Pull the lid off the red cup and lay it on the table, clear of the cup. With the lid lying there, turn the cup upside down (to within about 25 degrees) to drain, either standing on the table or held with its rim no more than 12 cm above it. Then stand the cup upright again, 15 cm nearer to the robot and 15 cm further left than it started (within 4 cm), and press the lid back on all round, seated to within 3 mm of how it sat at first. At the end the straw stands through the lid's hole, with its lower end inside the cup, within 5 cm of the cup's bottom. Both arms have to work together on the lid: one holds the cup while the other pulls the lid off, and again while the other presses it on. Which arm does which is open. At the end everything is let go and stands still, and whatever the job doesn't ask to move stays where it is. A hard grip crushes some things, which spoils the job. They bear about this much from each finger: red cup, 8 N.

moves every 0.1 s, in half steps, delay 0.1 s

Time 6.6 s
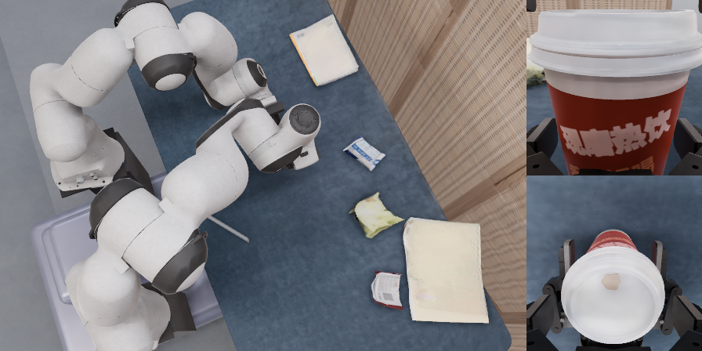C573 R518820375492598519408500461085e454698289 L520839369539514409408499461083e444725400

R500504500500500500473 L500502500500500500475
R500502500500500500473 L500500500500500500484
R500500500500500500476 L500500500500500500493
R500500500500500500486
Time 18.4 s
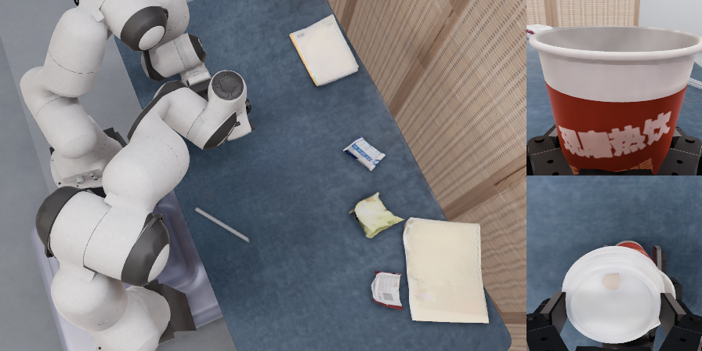C573 R475812392491598519408499461066e437692288 L471839388538517409408498461056e427714416

R478506511
R489504506
R492508503
R495512504
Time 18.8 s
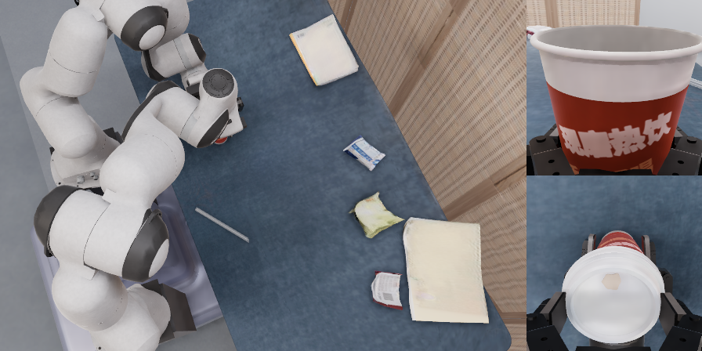C573 R471813393491598519408500461066e437692289 L471839388539517409408498461056e427714416

R491516504
R492512506
R492512503
R494512505
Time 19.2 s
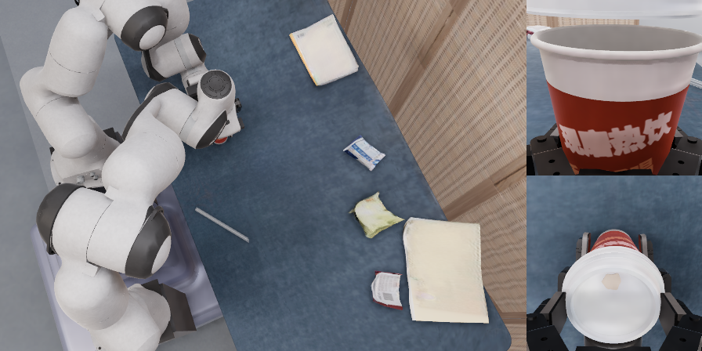C573 R470816394491598519408499461066e437693290 L471840388539517409408498461056e427715416

R495510504
R498502504
hold
hold
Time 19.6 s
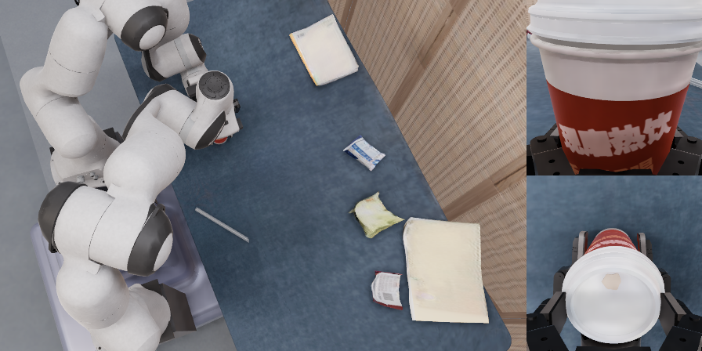C573 R469817395491598519408500461066e438693291 L471840388538517409408498461056e427715416

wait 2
R500500500
R500502500
R498506501
R498508501
R500512503
R501512502
R501514502
R500514500
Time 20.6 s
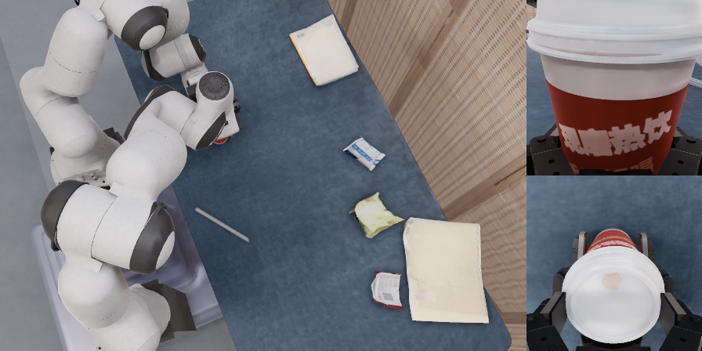C573 R469819395492598519408500461066e438694292 L471840388538517409408498461056e427715416

R500510500
R500506500
R500504500
R500504500
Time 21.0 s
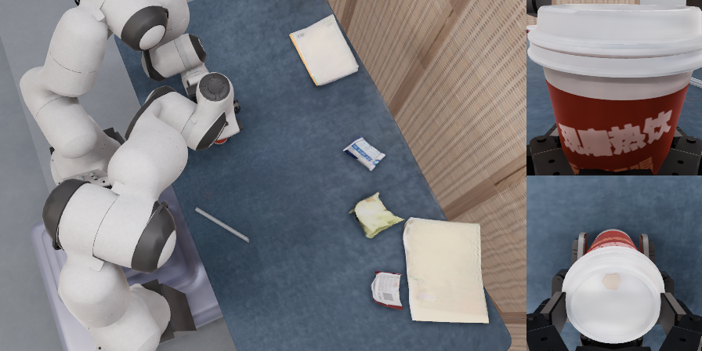C573 R469820395492598519408500461066e439694292 L471840388538517409408498461056e427715416

R500504500
R500504500
R500504500
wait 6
R500502500500500500519 L500498500500500500529
R500500500500500500519 L500498500500500500529
R500500500500500500519 L500498500500500500525
R501494502500500500510 L503498500500500500517
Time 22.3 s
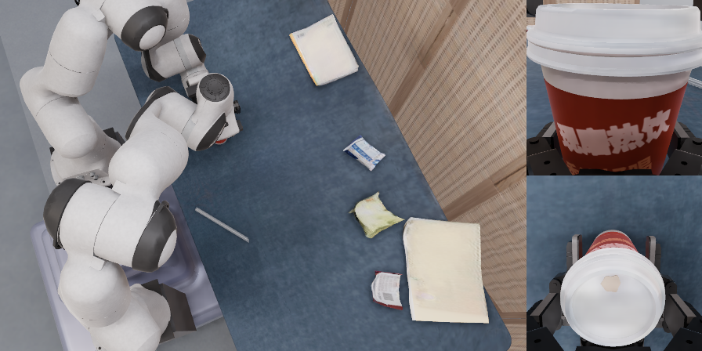C573 R469821395491598519408500461080e439694292 L471840388538517409408498461072e427715416

R499476496 L496496515502500499508
R500460490 L490494530503500500500
R497454462494496495500 L478488551506500501500
R495460439488490491500 L472480560
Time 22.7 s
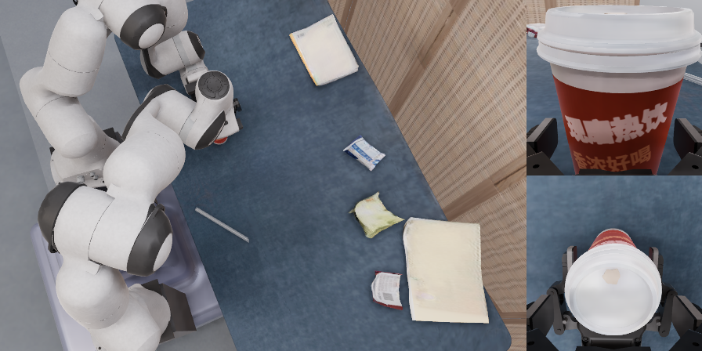C573 R469816393492598518408500460085e437693290 L470839392538519410408499461085e426714417

R496476451490494490500 L480484544
R497486452486492488500 L484480539503500500500
R497498438481486484500 L482476540504502502500
R496496444483490487500 L484474539504500502500
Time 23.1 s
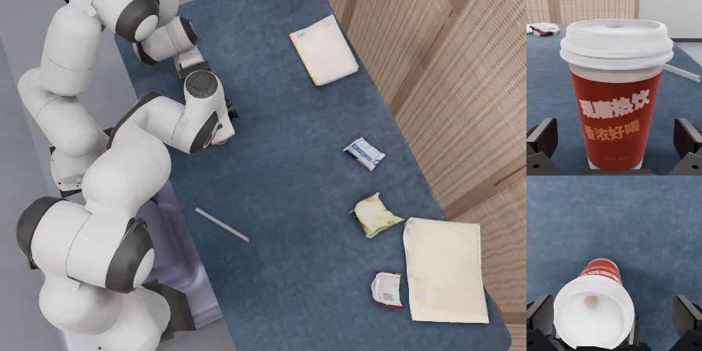C573 R468812382499600508412503453085e431689283 L465835402539521410408499461085e422711418

R495496446487490485500 L484464539504500502500
R497504438481486484500 L483462535
R497508445485490486500 L486464528504500502500
R496506448485490486500 L488472524
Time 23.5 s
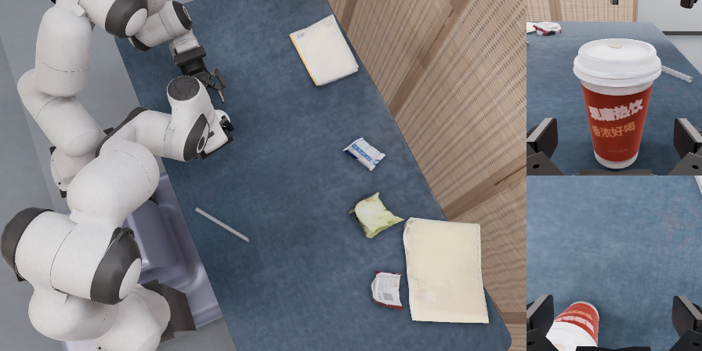C573 R467813370510599496417506445085e426688279 L462828410538524411408500461085e416707417

R499510441481486481500 L489480513503500500500
R496510448484490485500 L494482509
R494510452487490485500 L498488507
R500514443481486484500
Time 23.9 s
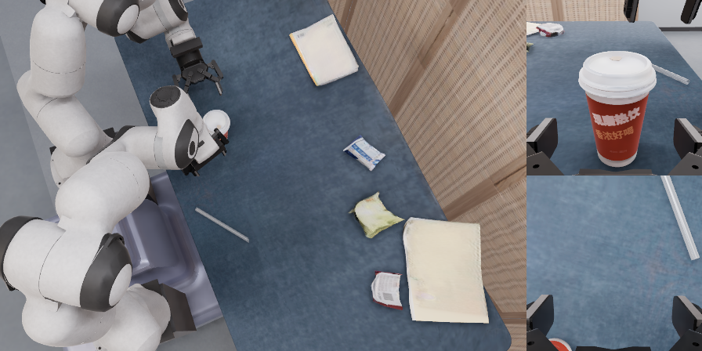C573 R467816359521597486423508437085e423687276 L461824413539526411408500460085e413704416

R498518447485490486500 L499504498
R494518452485490486460
R501520447483486483460
R498520454484490485460
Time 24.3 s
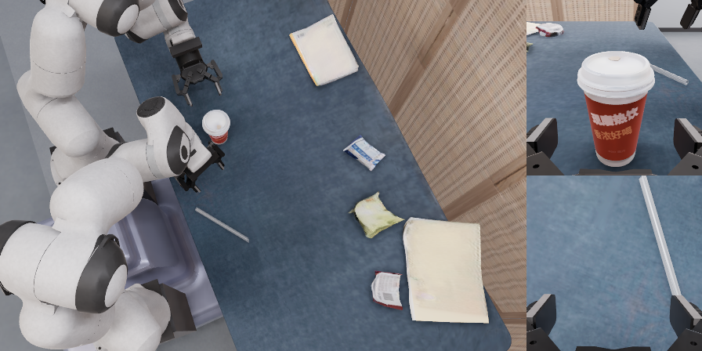C573 R466820348532592477430507429077e422687275 L461824413538526411408500460085e413704416

R497526455485490486470
R501528454481486484480
R498528457485490486490
R496528468489492488500
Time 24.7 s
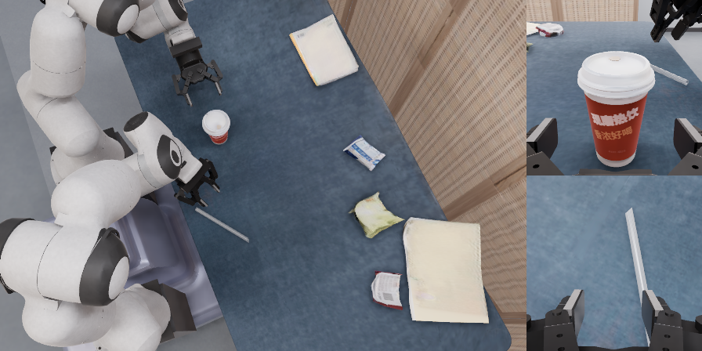C573 R466825339543585469437504423042e422687277 L461824413538526411408500460085e413704416

R504520475489490488500
R500526473489492488500
R499520478491494492500
R502510486492496493500
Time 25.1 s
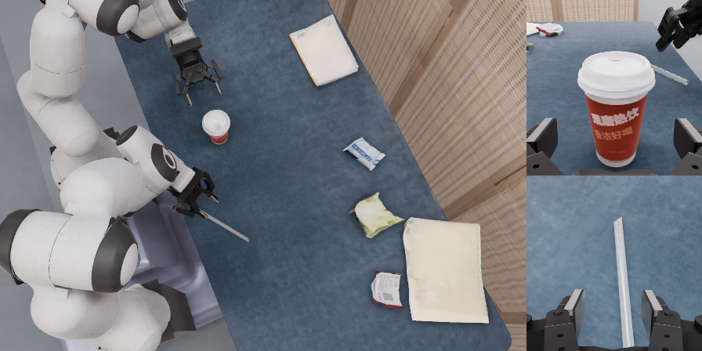C573 R465831332552578466443502418042e425688281 L461824413538526411408500460085e413704416

R502510489494496495500
R501510492495496494500
R501510492495496494500
R501510492494496495500
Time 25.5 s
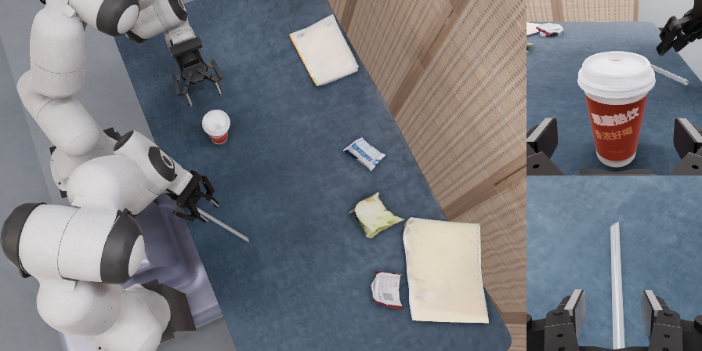C573 R465834330557574464446501416042e427689285 L461824413538526411408500460085e413704416

R501510492494498495500
R501506494495498494500
hold
hold
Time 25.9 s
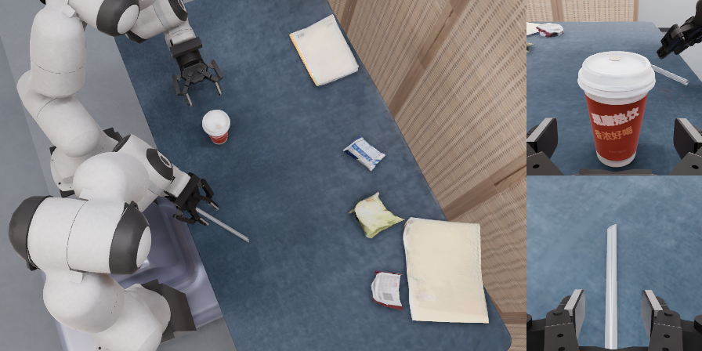C573 R465836329559571463447500415042e429690288 L461824413538526411408500460085e413704416

R503496500
R503496500
hold
hold
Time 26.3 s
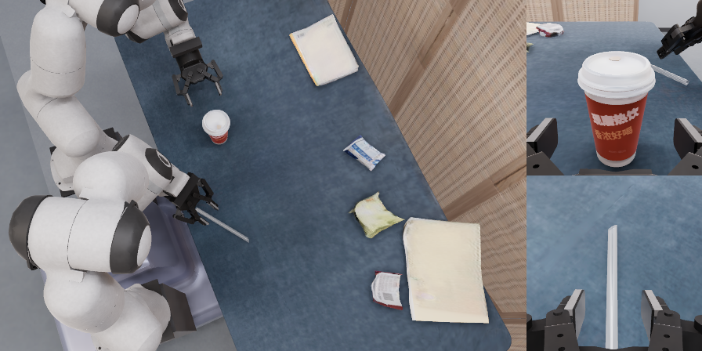C573 R465836329560571463448500415042e429691289 L461824413538526411408500460085e413704416

hold
R502518499
R503532500
R503540500
R505532504
R504516505
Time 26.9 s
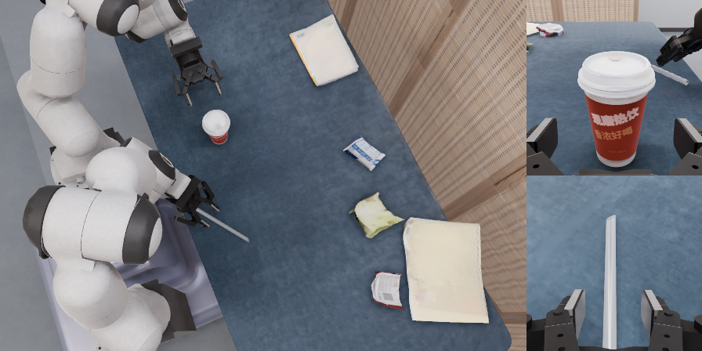C573 R465841328560571462447499415042e432693292 L461824413538526411408500460085e413704416

R501514502
R501516502
R501520502
R500520503
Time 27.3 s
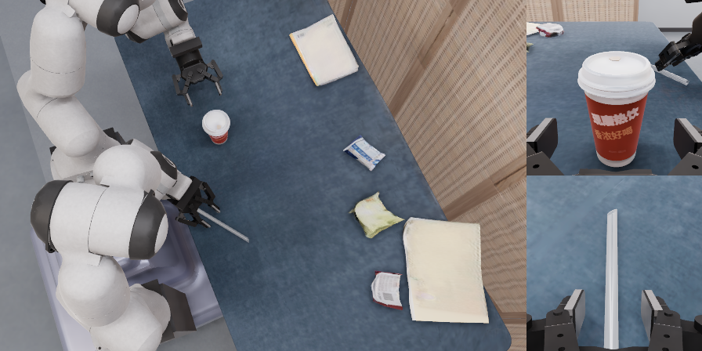C573 R466843328560571463447500415042e435694295 L461824413538526411408500460085e413704416

R500516503
R501510502
R501506502
R501506502
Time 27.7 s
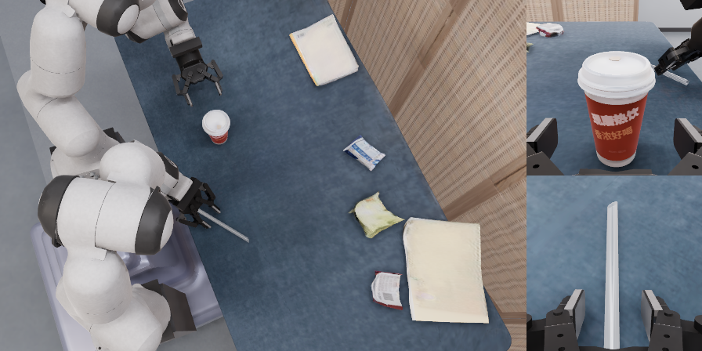C573 R466846328560571463447500415042e436696297 L461824413538526411408500460085e413704416

R500508503
R500508503500500500460
R501506502500500500460
R500502500500500500461
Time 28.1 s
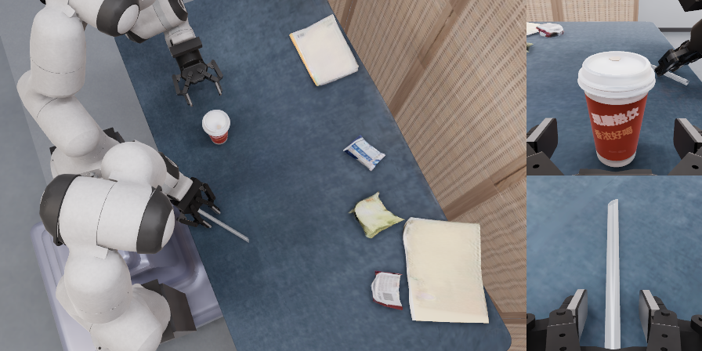C573 R466847329560571463447499415034e437696298 L461824413538526411408500460085e413704416

R500502500500498500471
R500502500500498500481
R500502500500500500490
R500502500500500500493
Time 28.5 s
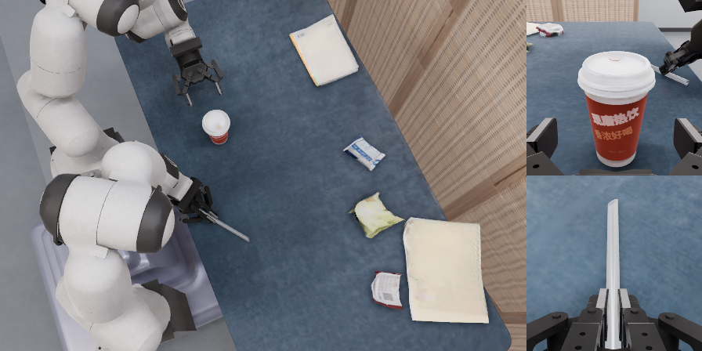C573 R466847329560571463448500415007e437696298 L461824413538526411408500460085e413704416

R500502500500500500494
R500502500500500500494
R500484500
R500468500
R499434506506500508494
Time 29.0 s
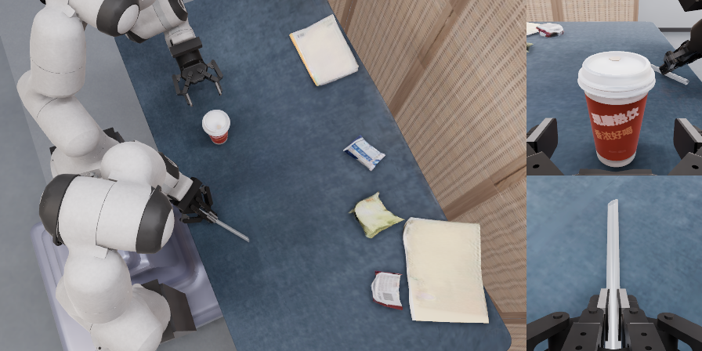C573 R466846329560571463448500415006e435695295 L461824413538526411408500460085e413704416

R499416508510500517494
R503410510516498528494
R503416510517498533494
R501422519519498536494
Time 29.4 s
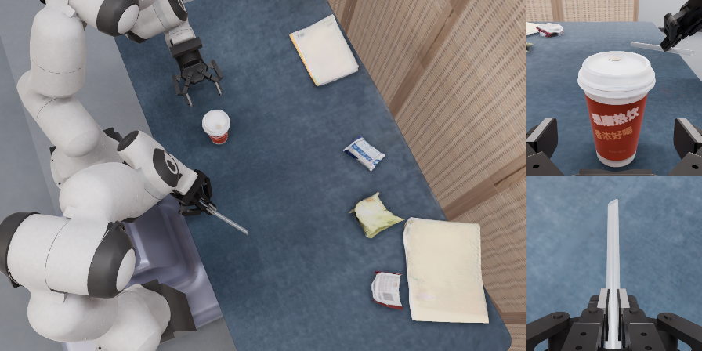C573 R466832331552580469448500415006e424688279 L461824413538526411408500460085e413704416

R502422523518498534494
R500426530518498534494
R499428533518498534494
R501428539519496536494
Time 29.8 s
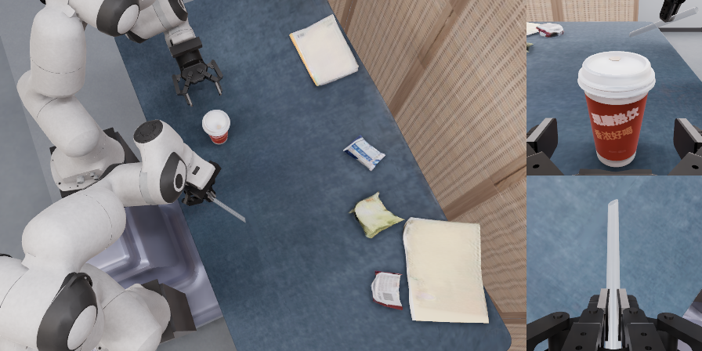C573 R467814338528595483449500414006e412685260 L461824413538526411408500460085e413704416

R504428542519496536494
R502434546519498536494
R502436553518498534494
R503440558518496534494
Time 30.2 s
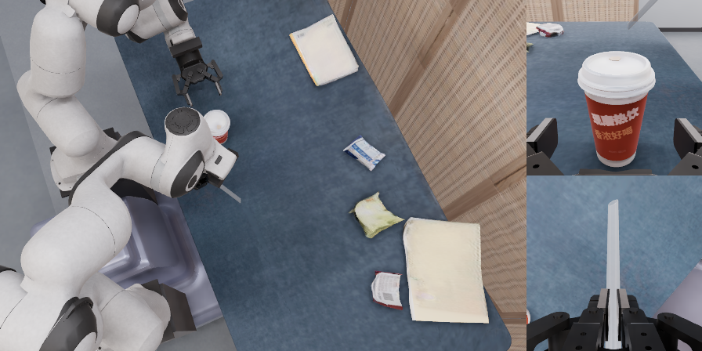C573 R468801346506600496450500413006e413686255 L461824413538526411408500460085e413704416

R503444562519496536494
R506448565519496536494
R507448567519496536494
R505458568518498534494
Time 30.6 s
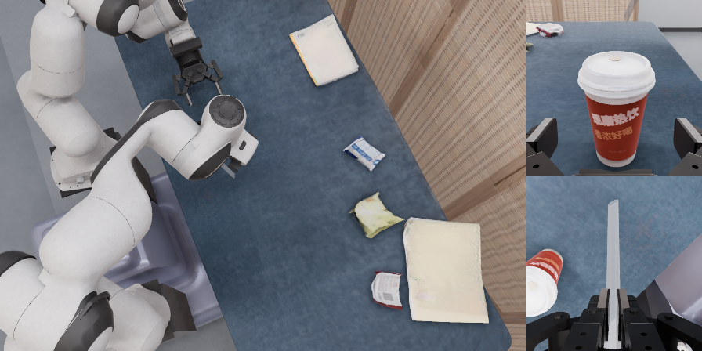C573 R470788360479597512452500412006e420685260 L461824413538526411408500460085e413704416

R507464567518498531494
R504476546513496521494
R502480550513496521494
R502482556515498524494
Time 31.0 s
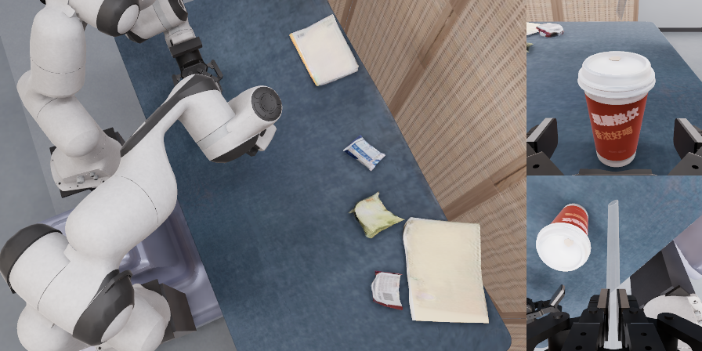C573 R472783371462590521452501412006e427686268 L461824413538526411408500460085e413704416

R508486554514498522494
R507498540511496519494
R499498533511496519494
R500502530510498517494
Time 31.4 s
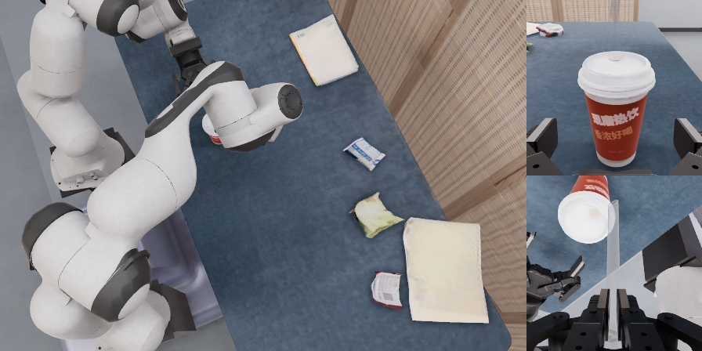C573 R473781382448580529453501412006e433688278 L461824413538526411408500460085e413704416

R503504525508498514494
R499498518507498510494
R498500511507498510494
R498504507507498510494
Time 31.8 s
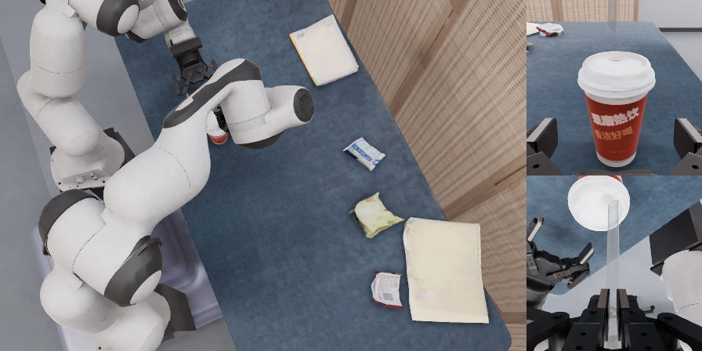C573 R474783386441574532453501412006e437690283 L461824413538526411408500460085e413704416

R498510507507498510494
R499508508507498510494
R498502507506498508494
R500498503504498505494
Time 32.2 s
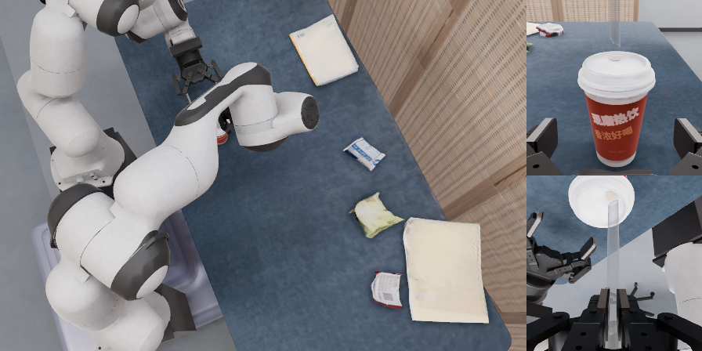C573 R474786387436569535454502411006e439692286 L461824413538526411408500460085e413704416

R497494502
R494492502
R496492501
R496494501
R498494501
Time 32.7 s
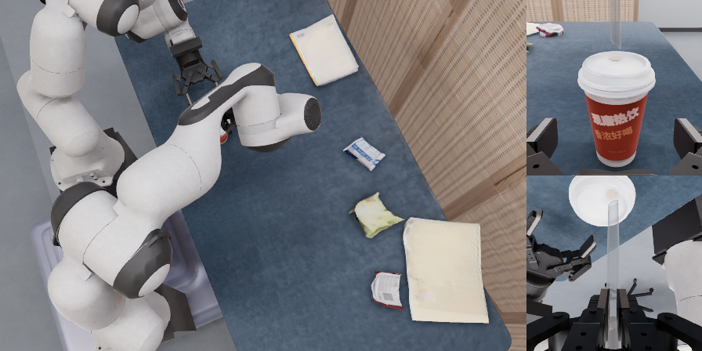C573 R474786388435568535454502411006e440692286 L461824413538526411408500460085e413704416

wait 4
R502502499
R504506499
R503514500
R501520502
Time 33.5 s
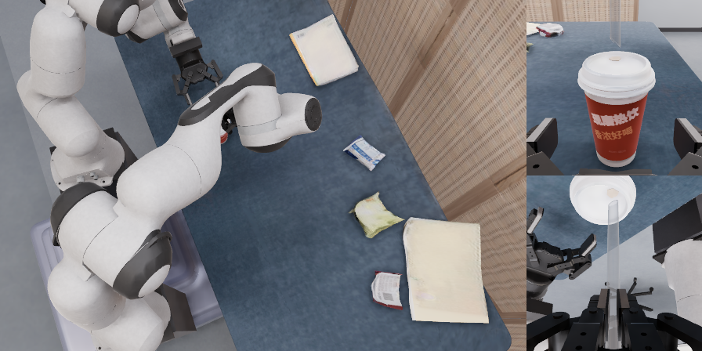C573 R474785387435567535454502411006e440692286 L461824413538526411408500460085e413704416

R500514503
R501510502
R501510502
R501512502
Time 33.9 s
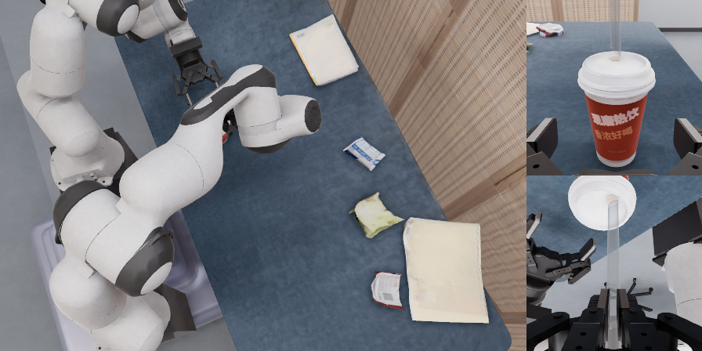C573 R474788387435567535455502411006e441693287 L461824413538526411408500460085e413704416

R501516502
R501516502
R501514502
R500508503
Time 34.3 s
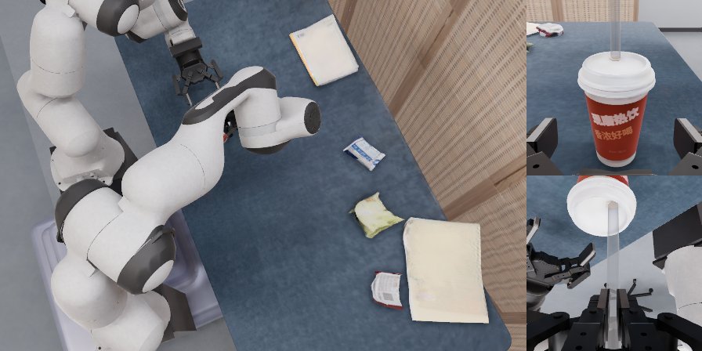C573 R474791387435567535455502411006e441693288 L461824413538526411408500460085e413704416

hold
hold
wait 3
R501516502
R500532503
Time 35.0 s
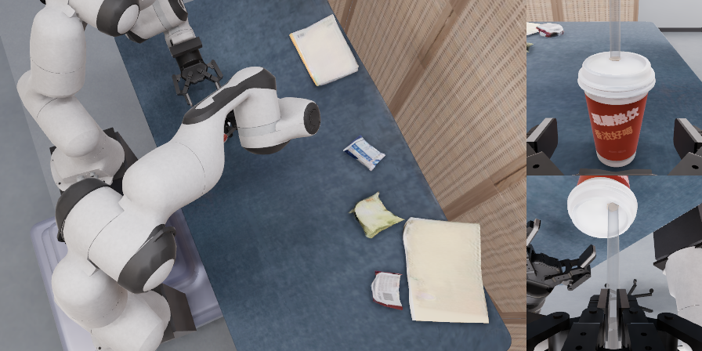C573 R474791388435567535454502411006e442694289 L461824413538526411408500460085e413704416

R498554504
R498558504
R500538503
R500528503
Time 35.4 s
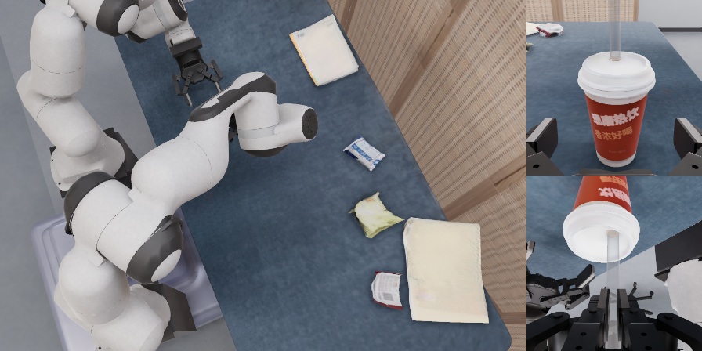C573 R474801388435567535454502411006e444696292 L461824413538526411408500460085e413704416

R498526501
R498532501
R498528501
R501514502
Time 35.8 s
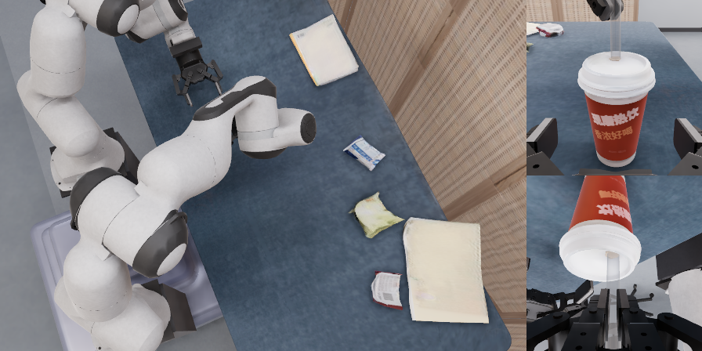C573 R473807389435567535454502411006e445697295 L461824413538526411408500460085e413704416

R501512502
R500516500
R498516501
R500514503
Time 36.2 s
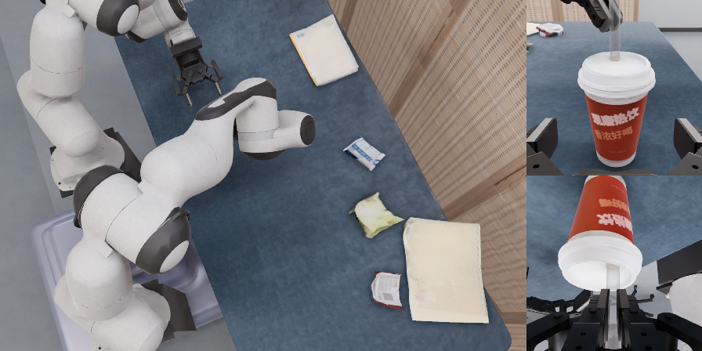C573 R473810389435567535454502411006e446699296 L461824413538526411408500460085e413704416

R500514503
R500510500
R500504500
hold
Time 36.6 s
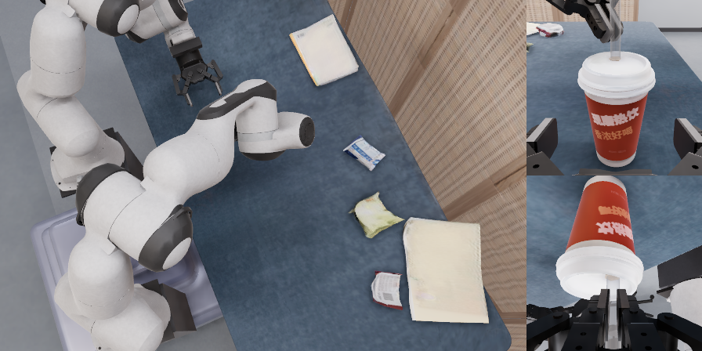C573 R473813389435567535454502411006e447699297 L461824413538526411408500460085e413704416

hold
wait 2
R500500500500500500539
R500500500500500500539
R500500500500500500537
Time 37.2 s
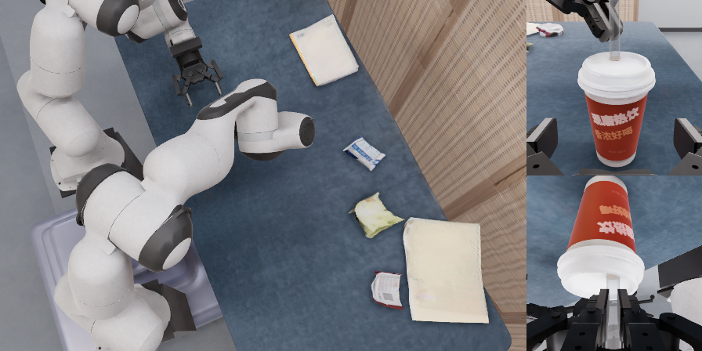C573 R473812389435567535454502411012e447699297 L461824413538526411408500460085e413704416

R500500500500500500528
R528472484500500500518
R555442470500500500509
R574422458
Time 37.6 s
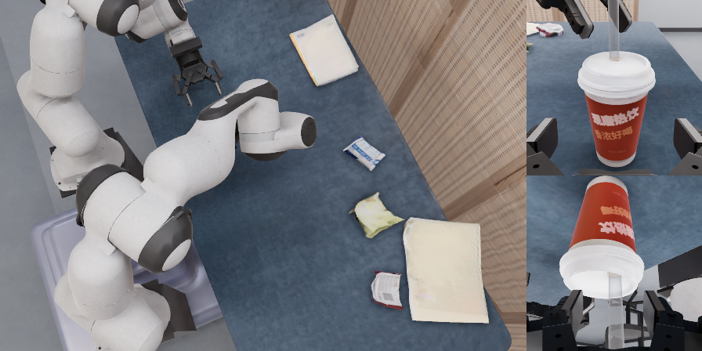C573 R476809388435567535454503411045e447699296 L461824413538526411408500460085e413704416

R568428460
R531468482
R508494497
R494508502
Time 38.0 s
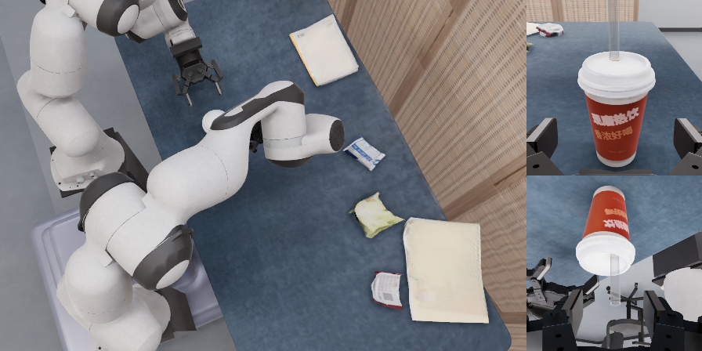C573 R488797381435567536454503411044e448697291 L461824413538526411408500460085e413704416

R498506501
hold
hold
hold
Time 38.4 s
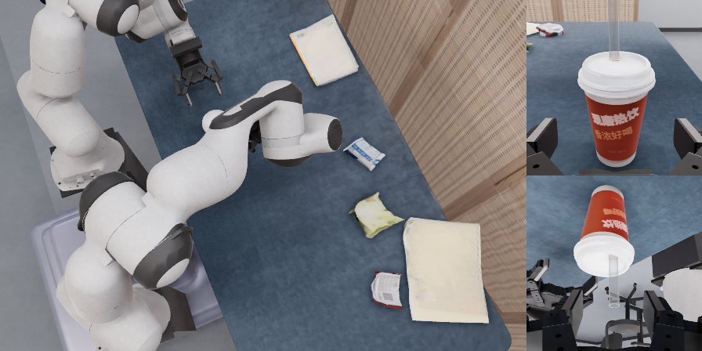C573 R487798381435567535454502411044e448697291 L461824413538526411408500460085e413704416

hold
hold
hold
hold
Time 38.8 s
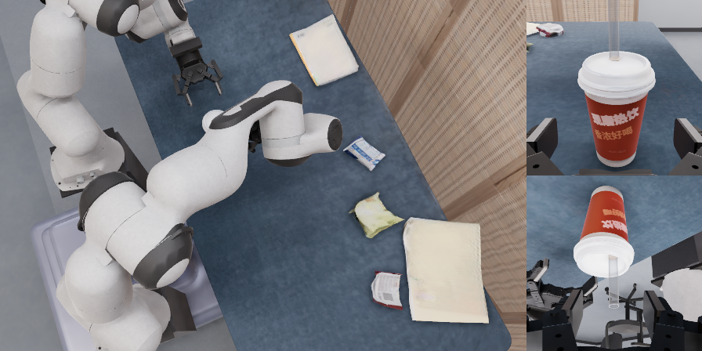C573 R487798381435567535454502411044e448697291 L461824413538526411408500460085e413704416

hold
hold
hold
hold
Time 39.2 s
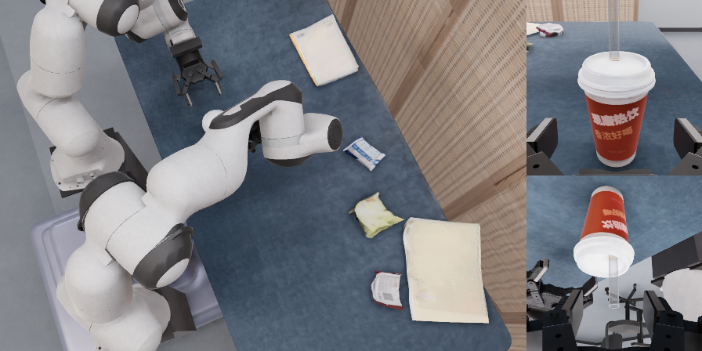C573 R487798381435567535454502411044e448697291 L461824413538526411408500460085e413704416

hold
hold
hold
hold
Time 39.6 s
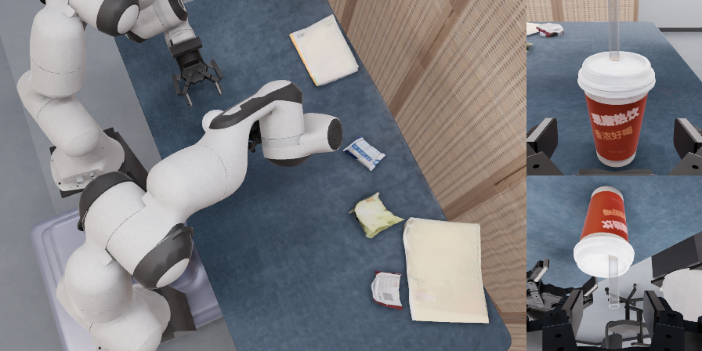C573 R487798381435567535454502411044e448697291 L461824413538526411408500460085e413704416

done
